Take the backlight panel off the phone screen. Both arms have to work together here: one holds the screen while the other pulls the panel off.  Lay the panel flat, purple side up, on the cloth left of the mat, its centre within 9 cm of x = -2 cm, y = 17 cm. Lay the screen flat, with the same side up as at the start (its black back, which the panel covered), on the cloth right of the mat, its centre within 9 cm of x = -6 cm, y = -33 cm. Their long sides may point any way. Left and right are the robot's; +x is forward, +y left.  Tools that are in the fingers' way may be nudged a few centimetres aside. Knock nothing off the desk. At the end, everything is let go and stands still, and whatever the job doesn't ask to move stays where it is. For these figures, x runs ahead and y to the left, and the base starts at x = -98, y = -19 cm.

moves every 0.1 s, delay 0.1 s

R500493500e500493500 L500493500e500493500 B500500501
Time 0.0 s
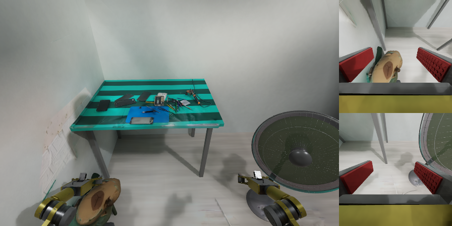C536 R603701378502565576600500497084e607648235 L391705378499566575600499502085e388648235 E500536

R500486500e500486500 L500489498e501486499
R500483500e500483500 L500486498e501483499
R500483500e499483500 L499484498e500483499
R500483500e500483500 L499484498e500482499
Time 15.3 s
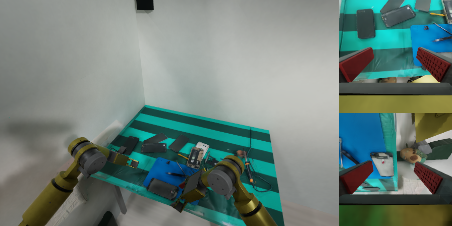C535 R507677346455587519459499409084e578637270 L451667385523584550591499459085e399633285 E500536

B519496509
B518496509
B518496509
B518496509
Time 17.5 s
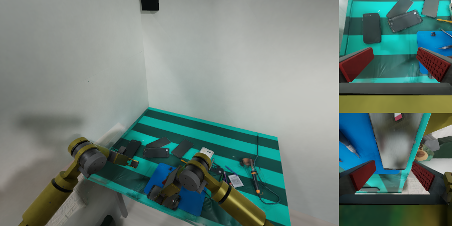C536 R489686352457588520458501409076e577630281 L452668382523584549591499459085e400633282 E500536

R498508501e512496512
R499505499e517496515
R503503502
R502501501
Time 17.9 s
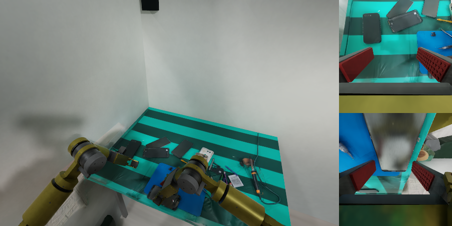C536 R488689353457588520458500409076e580628284 L452668382523584549591499459085e400633282 E500536

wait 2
R500501500
R500503499
R500504499e510498507
R499505499500499500500e512497509
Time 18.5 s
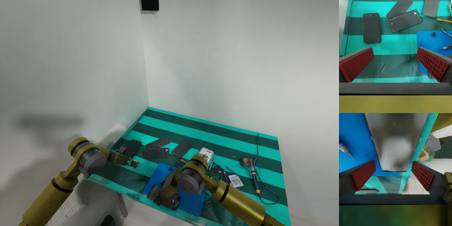C536 R487690353457588520458500409076e581628285 L452668382523584549591499459085e400633282 E500536

R502503501
hold
hold
hold
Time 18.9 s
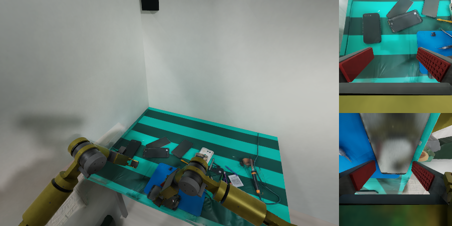C536 R488691353457588520459500409076e583627287 L452668382523584549591499459085e400633282 E500536

R500500500500500500494
R500500500500500500494
R500500500500500500488
R500500500500500500488
R500500500500500500488
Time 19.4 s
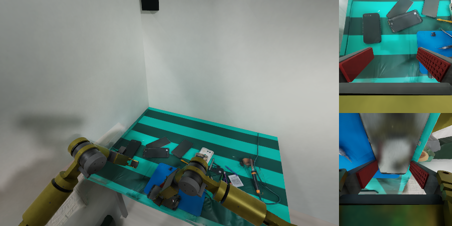C536 R488691353457588520459500409068e583627287 L452668382523584549591499459085e400633282 E500536

R500500500500500500494
R500500500500500500494
R500500499500500500494
R500500500500500500504
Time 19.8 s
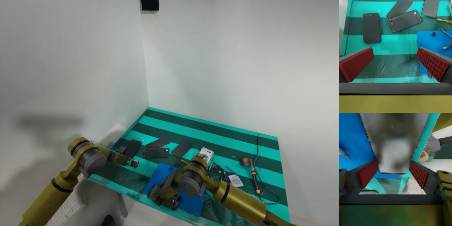C536 R488691353457588520459500409068e583627287 L452668382523584549591499459085e400633282 E500536

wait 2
R500499500 L500500500500500501463
R500498499 L500500500500500501463
R500493499 L500500500500500500472
R501490500 L500500500500500500491
R507487499e511499505 L508501495501503499506
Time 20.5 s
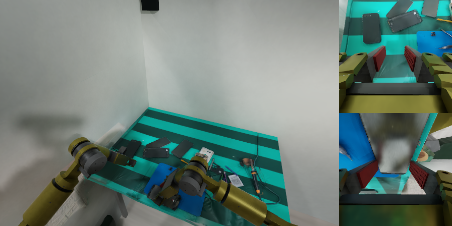C536 R488690352457588520459501409068e584627287 L453668382523584549591500459042e399634282 E500536

R513483496e516500505 L515502491502506497500e491504492
R525488493501496500500 L528505482504510494500e488509483
R534492490500494501500 L540506475506514492500
R543497488500493500500 L546509470505516491500
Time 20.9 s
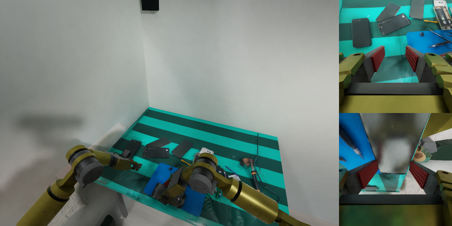C536 R495683350456588519463501407068e592628288 L463668377535579551585496448045e396636277 E500536

R547501485500491500500 L547509469505517490500
R549502485500492500500e537511483 L547508469506517490500
R550502486500492500500e534509481 L547509469506516491500
R548502484500492500500 L548509469506517491500
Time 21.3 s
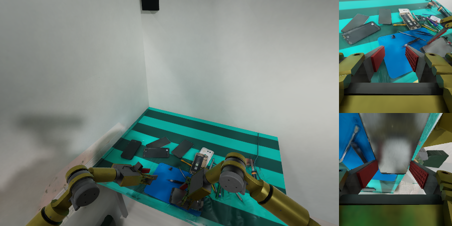C536 R515683344453588513476502403068e609632284 L484671364559567546567491427045e392641267 E500536

R549501485500492500500 L548509469506517490500
R549501485500491500500 L546509469505516491500
R550502486500491499500 L546509469506517491500
R549502486500492499500 L545508472506516491500
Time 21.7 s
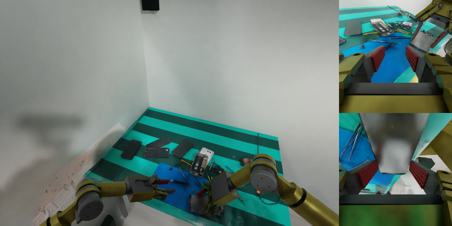C536 R536683336452587506490502401068e626632278 L506674350579552533544490411045e388641264 E500536

R549502486500492500500e534494483 L542508474505515492500
R539506489499494500500e524496484 L537506477504513493500
R527509492499496500500 L532505479503511494500
R514513495 L529504482504510494500
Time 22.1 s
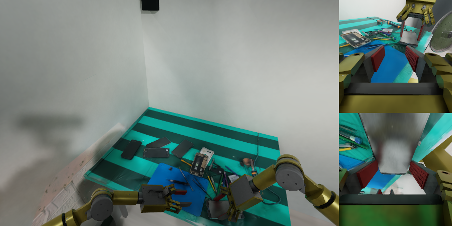C536 R554685331452587501501501400068e639629272 L523677339590540518522494403045e388639271 E500536

R505515499 L526504485503509494500
R501511500 L524503486502508495500e525501502
R500508500 L523502487502508496500e529503499
R500505500 L522504489502506496500
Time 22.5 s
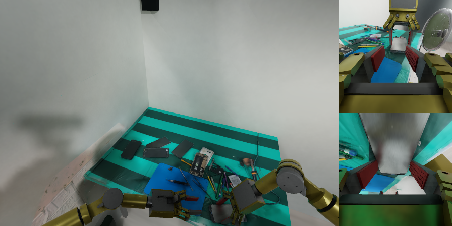C536 R556691330452587500503501400068e641629269 L534679332595532507507499400045e395637276 E500536

R500503500 L519506493501504497500
L515509497
L512510500
L509510499
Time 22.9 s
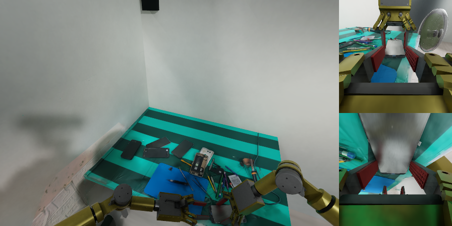C536 R557692330452587500502501400068e641630269 L542683330596529502502500400045e405637276 E500536

L509508500
L505505500
L503502500e499497506
Le497497506
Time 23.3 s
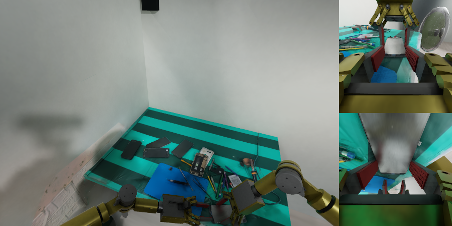C536 R556692330452587500502501400068e640630269 L545685329596528502502500400045e409637276 E500536

hold
hold
hold
L501502500
L503503500
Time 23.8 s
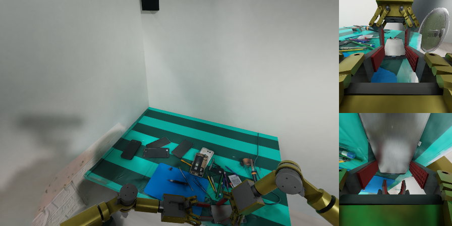C536 R556692330452587500502501400068e640630269 L545686330596528502502500400045e409636278 E500536

L505506501
L507507502500501499500
L505506501
L502505501e503496507
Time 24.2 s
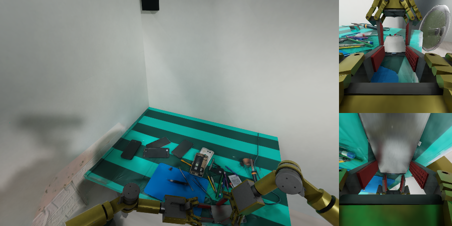C536 R557692330452588500502501400068e640630269 L547689330596528501501500400045e412635279 E500536

L500506500e500496507
L500506500
L499505500
L499504500
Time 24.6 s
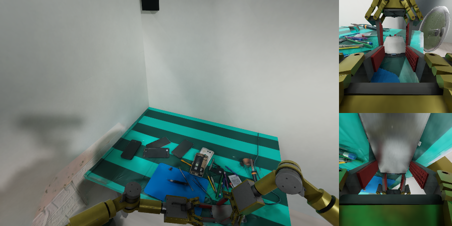C536 R557692331452588500502501400068e640630269 L548689330596527501501500400045e414634281 E500536

L499503500
L499502500
L499502500
L499502500
L499503499
L499502500
L499502500
L499502499
L499502499
L499502500
L499502500
L499503500
L499502500
L499502500
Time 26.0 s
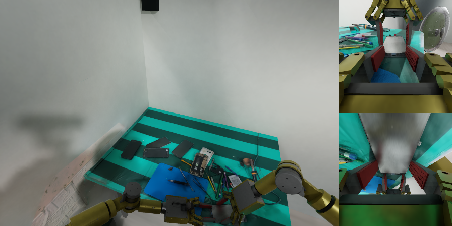C536 R557692331452588500502501400068e641630269 L548690330597526501501500400045e415633281 E500536

R500499500 L499503500
R500497500 L499502500
R500496500 L499502499
R500495500 L499503499
R500495500 L499502500
R500495500 L499502500
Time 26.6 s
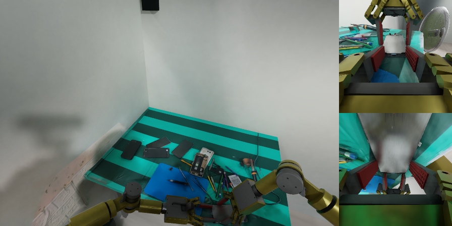C536 R557691330452588500502501400068e641630269 L549689330597526501501500400045e415633281 E500536

R500494499 L499503500
R501493499 L498502500
R502492500 L498502500
R503492500 L499503500
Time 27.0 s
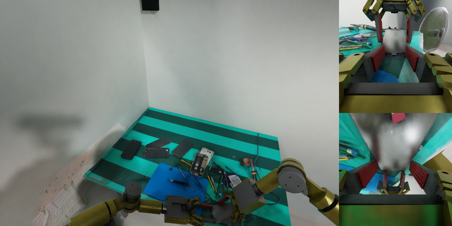C536 R557689330452588500502501400068e641629269 L549689330597526501501500400045e415633281 E500536

R504492500 L499503500
R503495500 L498503500
R502498500 L498503500
hold
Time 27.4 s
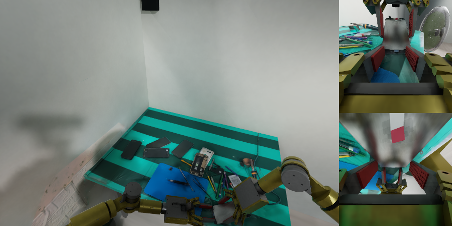C536 R558686329452588499503501400068e642628270 L548690330596526501501500400045e415633281 E500536

hold
hold
hold
hold
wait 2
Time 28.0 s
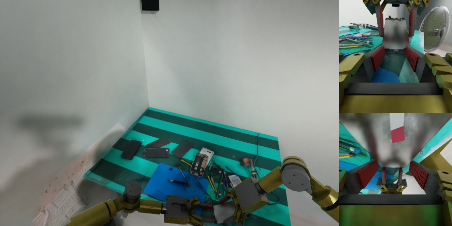C536 R558686329452588499503501400068e642628270 L548690330596526501501500400045e415633281 E500536

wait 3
L499502500
hold
hold
L499500500
L500498500
L499494500
R500501500 L499489500
R500504500 L497490501
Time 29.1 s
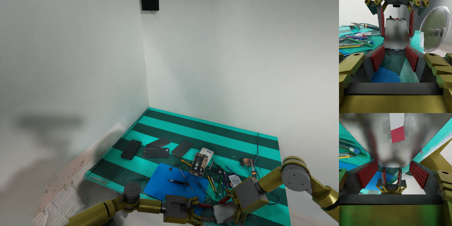C536 R558686329452588499503500400068e642628270 L548689331596527501502499400045e413634281 E500536

R501507500 L494492501e485498507
R501508500 L495495501e487498507
R501509499 L497498500
R501510499
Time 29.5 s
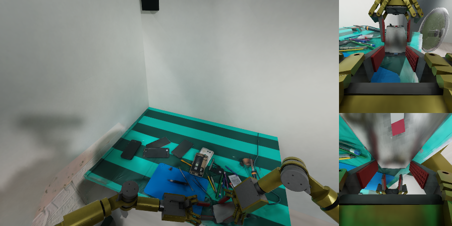C536 R558688330451587499503501400068e642628269 L546686331596528501501500400045e408633283 E500536

R501509500
R501506500
R501504500
R500502500500500500514
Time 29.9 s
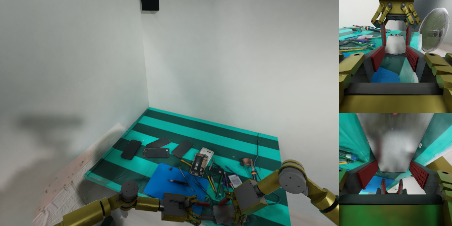C536 R559691330452587499503501400068e642629268 L546686331596528501501500400045e408633283 E500536

R500500500500500500510
R500500500500500500508
hold
hold
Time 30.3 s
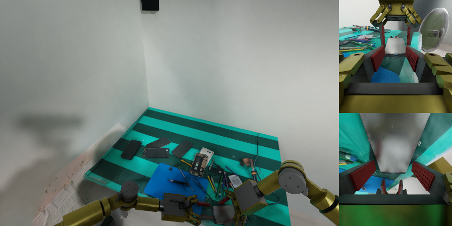C536 R559691330452587499503501400076e642629268 L546686331596528501501500400045e408633283 E500536

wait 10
R498500500 L502501500
R496500500500501499500 L504502500
R493500500 L505503499500499501500
R491500500 L507503499
R493501500 L506503498
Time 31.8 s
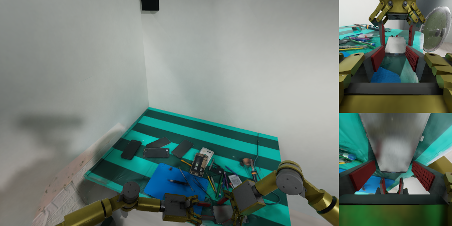C536 R557692330452588500502501400076e641630268 L547687331596528502502500400045e409633283 E500536

R494501500 L503501499
R497501500
hold
hold
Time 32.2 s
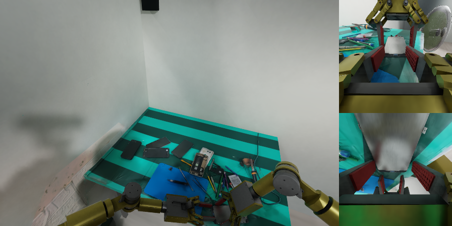C536 R555693329452588499502500400076e639631269 L548688330596529502502500400045e410633283 E500536

hold
R500499501
R499498501
R499498502
R499498502
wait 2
